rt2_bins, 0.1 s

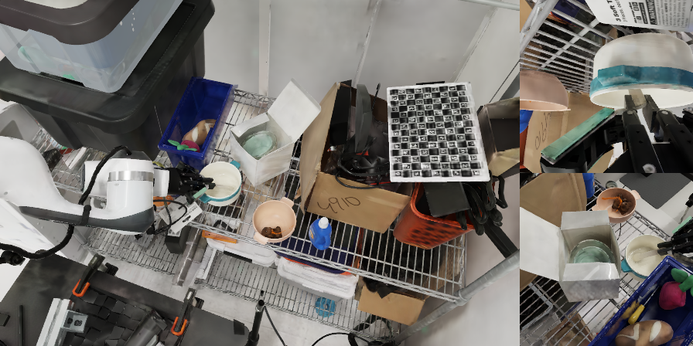R 656 -22 75, 56 -58 -59, 71 71 -2, 15. Camera 158 -366 1038, 51 20 -84, 37 -93 1

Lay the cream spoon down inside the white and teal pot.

0 128 128 128 128 128 128 255
